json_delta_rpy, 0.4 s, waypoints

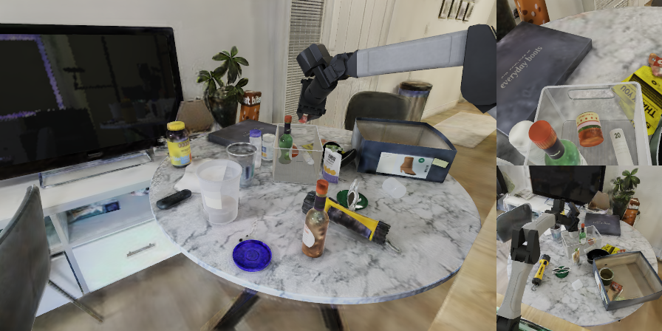R 642 -22 198, 67 -52 -53, -69 -70 -19, 20. Camera 161 615 433, 68 -57 -46, -64 -76 0

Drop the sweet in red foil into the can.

{"arm": {"position": {"x": -39.6, "y": -64.8, "z": 38.8}, "rotation": {"roll": 5.0, "pitch": 2.8, "yaw": -0.7}, "grip": 0.20}}
